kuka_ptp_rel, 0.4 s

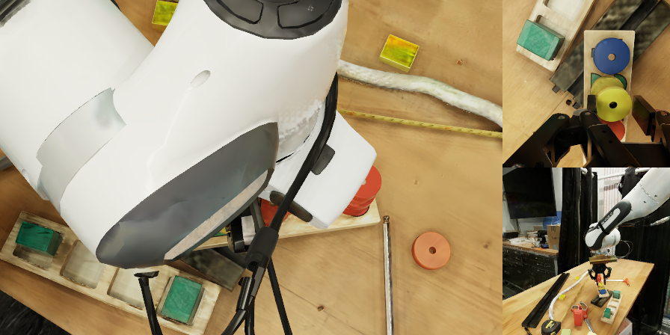R joints 15 15 -19 -118 6 125 34, 554 -34 66, -12 0 -99, 65 75 -8, 35. Camera 461 -134 677, 20 17 -96, 64 -76 0

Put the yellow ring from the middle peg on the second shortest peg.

PTP_REL {A1 -0.08, A2 -0.13, A3 0.09, A4 -0.57, A5 -0.06, A6 0.42, A7 -0.01}
GRIP(22.5)
